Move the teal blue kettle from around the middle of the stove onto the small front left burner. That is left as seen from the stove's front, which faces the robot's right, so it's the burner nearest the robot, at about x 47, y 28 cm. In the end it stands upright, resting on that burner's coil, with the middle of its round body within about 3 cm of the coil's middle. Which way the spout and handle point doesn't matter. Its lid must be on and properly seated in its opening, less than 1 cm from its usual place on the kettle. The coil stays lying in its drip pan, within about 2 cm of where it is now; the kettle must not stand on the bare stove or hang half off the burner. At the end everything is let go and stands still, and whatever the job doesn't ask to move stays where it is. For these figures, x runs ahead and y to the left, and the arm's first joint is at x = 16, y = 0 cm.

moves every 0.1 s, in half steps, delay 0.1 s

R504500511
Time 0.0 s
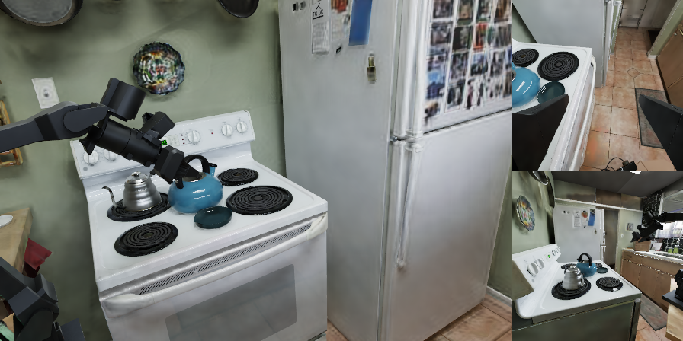C521 R452567422564560548559501419087

R510498543500494498500
R518496587501488494500
R517500632503484493500
R508508671503480493500
R488518699506478491500
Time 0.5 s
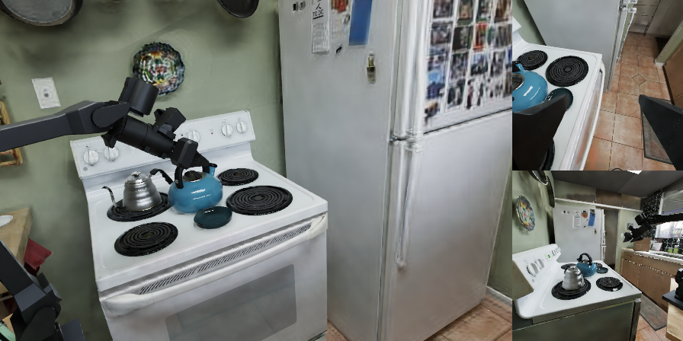C521 R455568442562558554566499425087

R460530718508476491500
R431542723510476492500
R402550711510478492500
R389556686509480494500
R387554651509482496500
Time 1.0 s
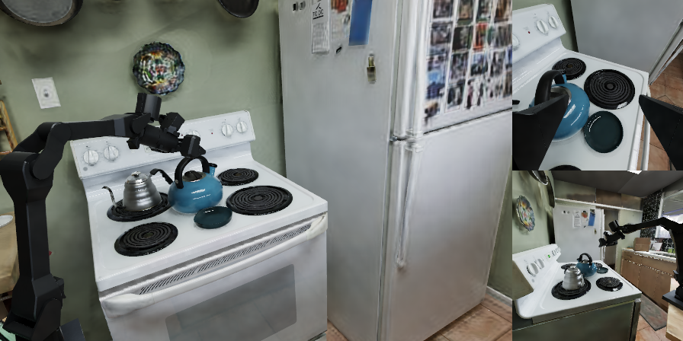C521 R439579495553550568580497440087

R407544610507486497500
R441528564504492499500
R477510524
R497500504
hold
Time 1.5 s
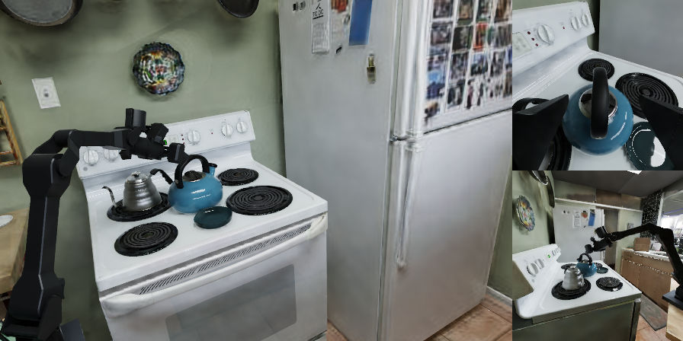C521 R423588514548546574585498447087

hold
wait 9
R502502509
R513510527
R529520550500502500500
R537532562498504500500
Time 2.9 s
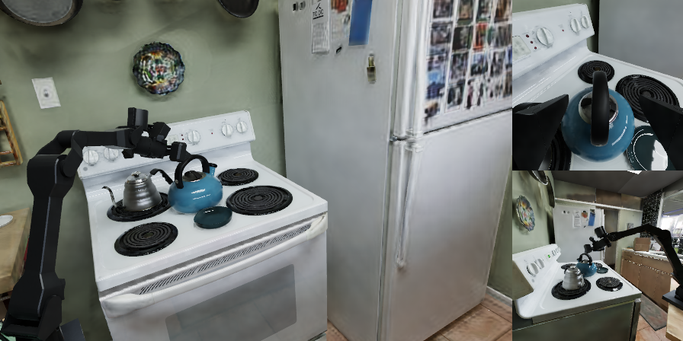C521 R425588518549546574584498446087

R539536562
R533534551500502500500
R522526533
R510512514
R503504505
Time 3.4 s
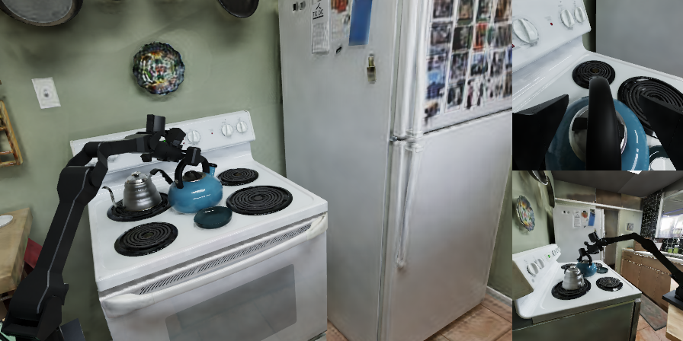C521 R433596530550546573583498444087

hold
hold
hold
hold
R498502500500500500460
R500500500500500500460
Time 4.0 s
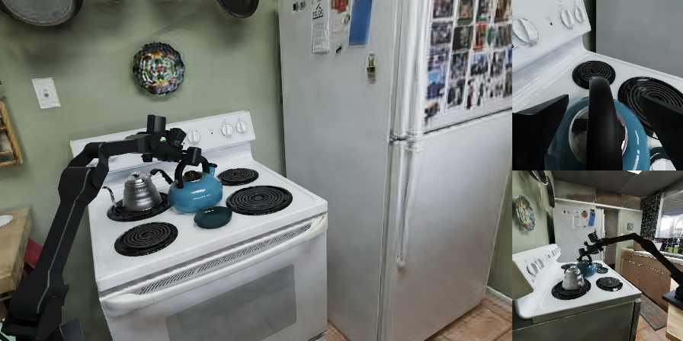C521 R433597530550546573583498444079

R498500500500500500460
R500496500500500498460
R502500500500500500473
R502502500500500500476
R502500498500502500478
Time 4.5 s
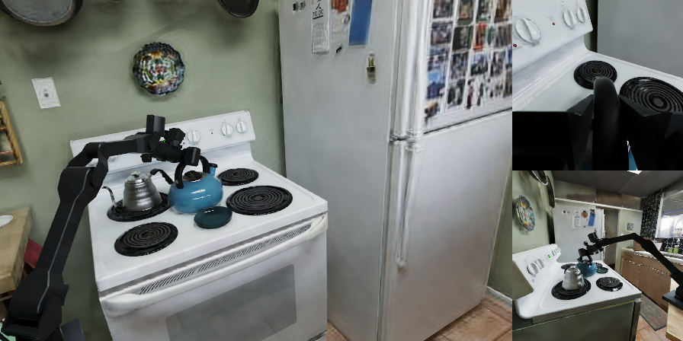C521 R432597530550546573583498445024

R502500498500502500478
R502498500500500500478
R501488496
R499476494502500498490
R499468494
R499464496
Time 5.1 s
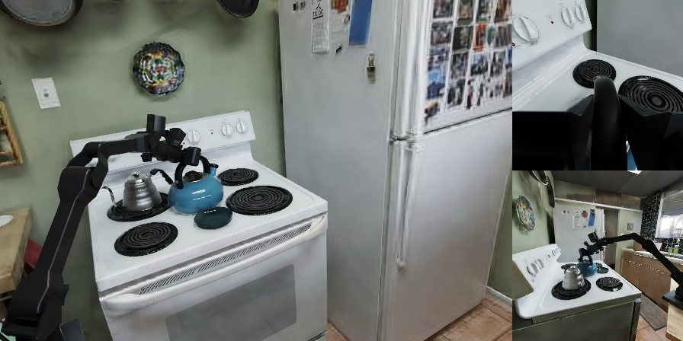C521 R432597529550547573583498445023

R495458495
R497452493
R497446495508500500490
R494450497508500500490
R496464499506500499490
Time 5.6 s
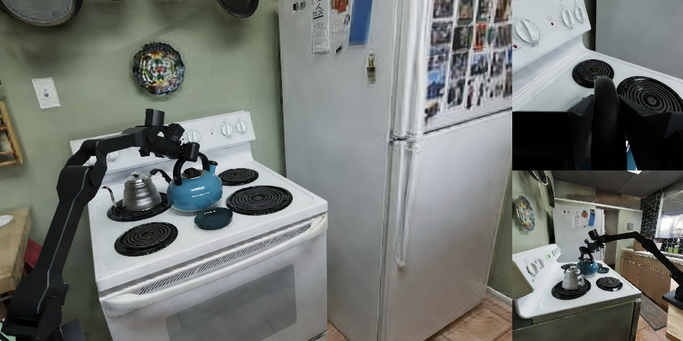C521 R432592528550549572583497444023

R498476502
R500478500506500499490
R498478502506500499490
R498478502
R498472502507500497490
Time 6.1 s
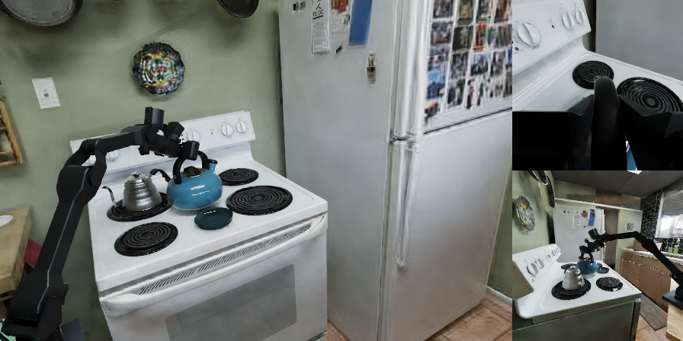C521 R432591528550549572583497444023

R498482500
R498494500
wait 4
R500498498
R491494492500498500490
R483490482500496500490
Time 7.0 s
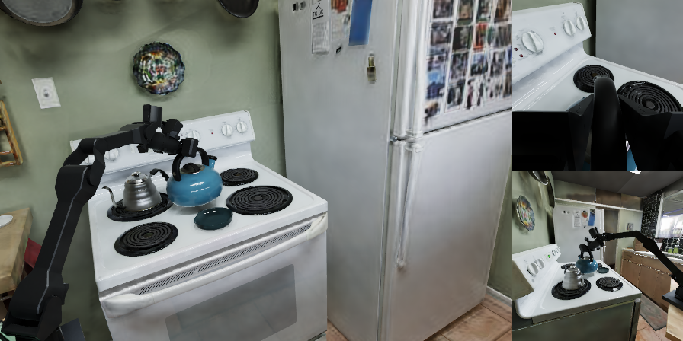C521 R432588528550546573583497444023

R473488472498494502490
R466484463498494502490
R458482453498492500490
R454486444498492500490
R451488436498490500490
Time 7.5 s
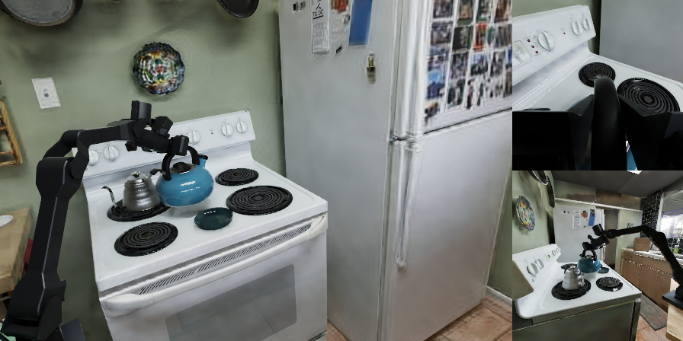C521 R424584519547547575585498448023

R449496427498490500490
R448500421498490500490
R451510417498490500490
R453516416498490502490
R457522416498492502490
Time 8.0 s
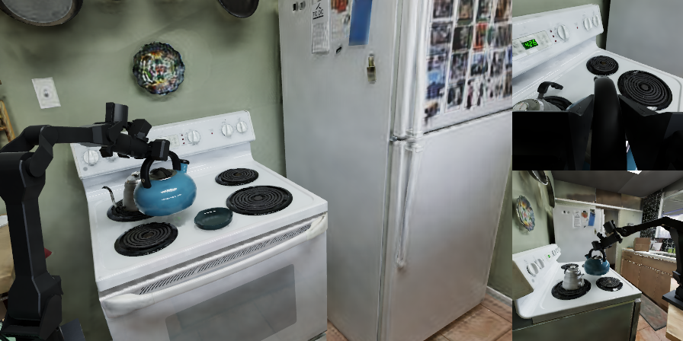C521 R412582500541548578589497455023

R462528421496492499490
R463530428498492500490
R469530437498492500490
R478526447498494500490
R481520460
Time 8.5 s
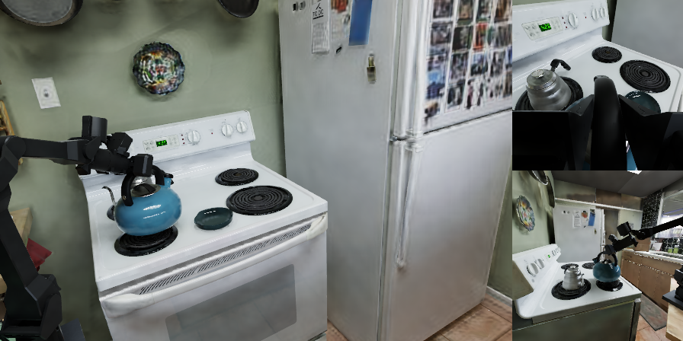C521 R403587481535549580592497461023

R490516476
R495506493
hold
hold
R500504500
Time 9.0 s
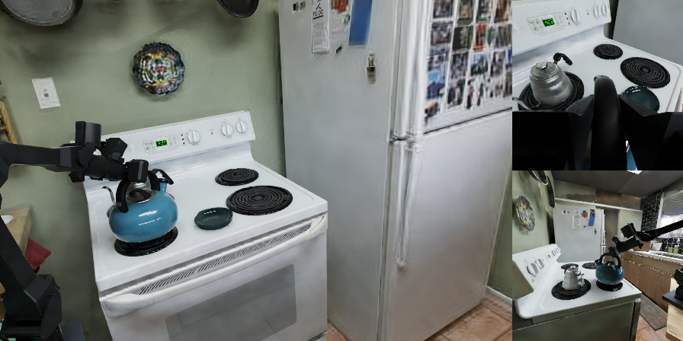C521 R402588477535549580593496462023

R500504500
R500504500
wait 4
R500504500
R500508500
R500510500
R500510500
R500510500
R500510500
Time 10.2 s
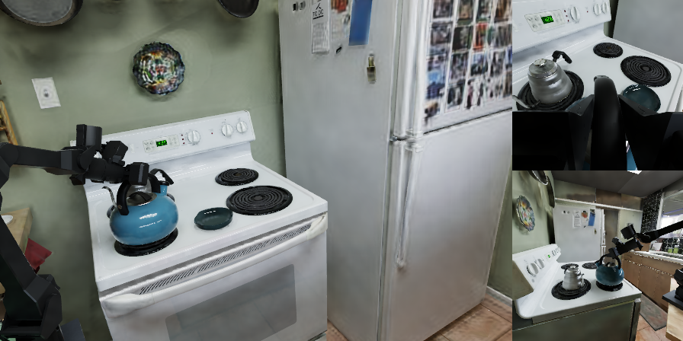C521 R402590477535549580593496462023

R502510500
R500510500
R500510500
R500510500
R502510500
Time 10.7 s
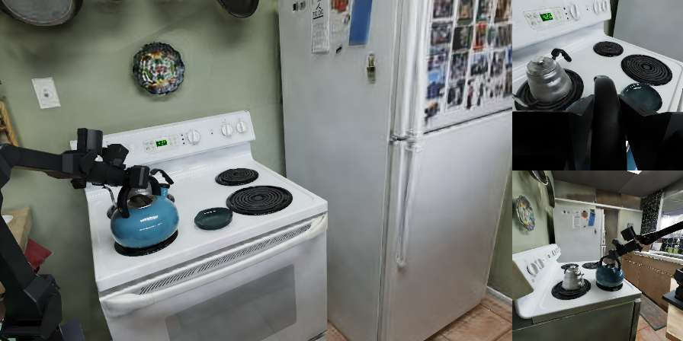C521 R402593477535549580593496462023

R500508500
R500504500
R498504500
R500504498
R500506500
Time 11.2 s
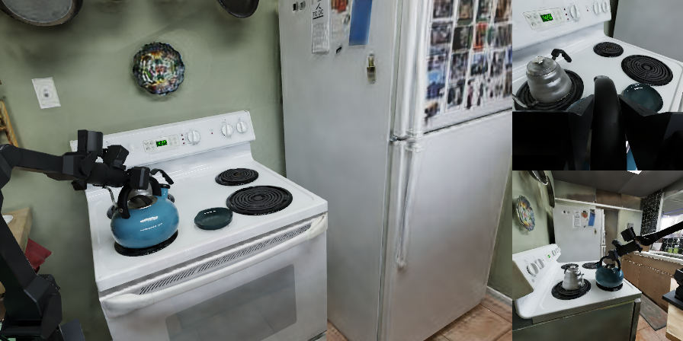C521 R402593477535548581592497462023

R500506500
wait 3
R500502500500498500540
R500500500500498500540
R500502500500498502540
R500504498498500502519
R500504498
hold
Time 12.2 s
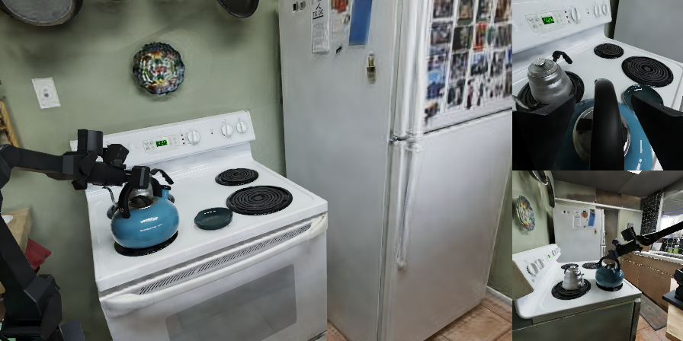C521 R402592477534547581593497463067

hold
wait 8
R498490491
R482470468
R469450439
R465440420
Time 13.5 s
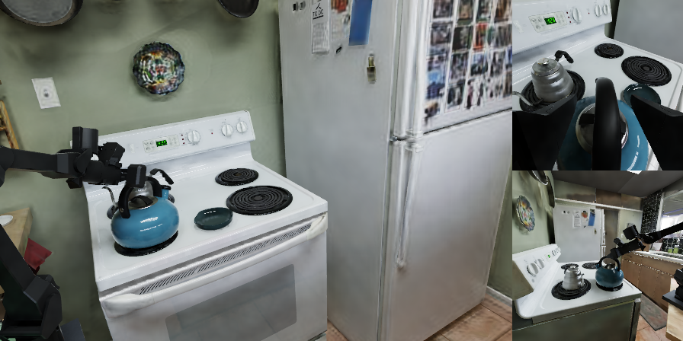C521 R399589473534547581593497463066

R470448421
R482468444
R493486474
R499498494
hold
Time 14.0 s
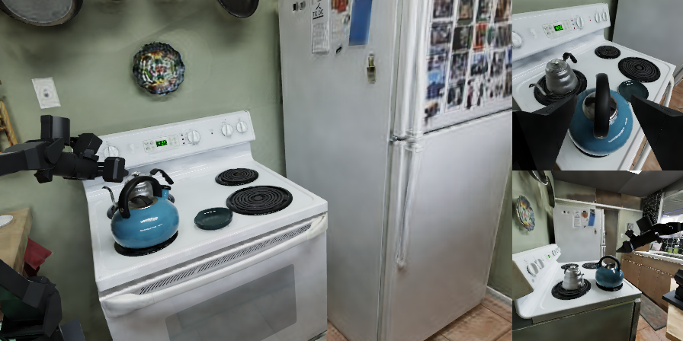C521 R394580459534547581593497463066

hold
hold
hold
hold
hold
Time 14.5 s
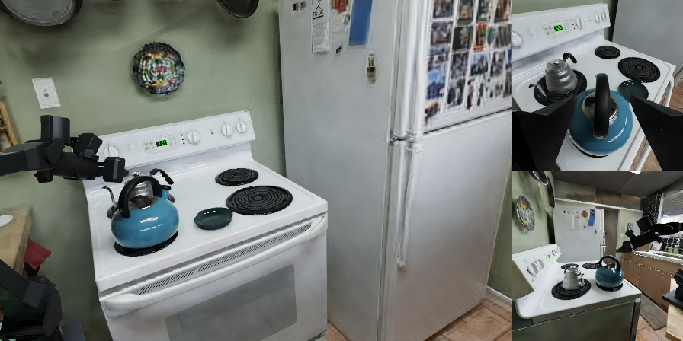C521 R394580459534547581593497463066

hold
hold
hold
hold
hold
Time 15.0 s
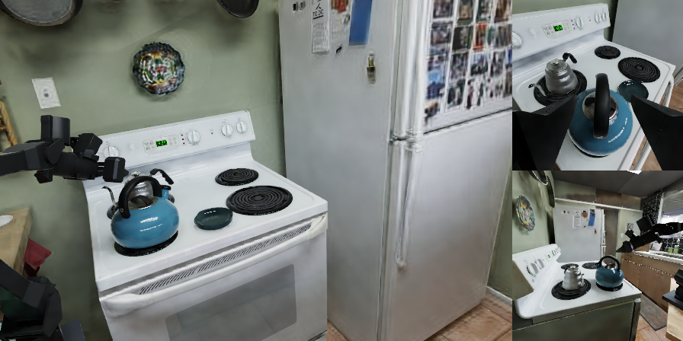C521 R394580459534547581593497463066

hold
hold
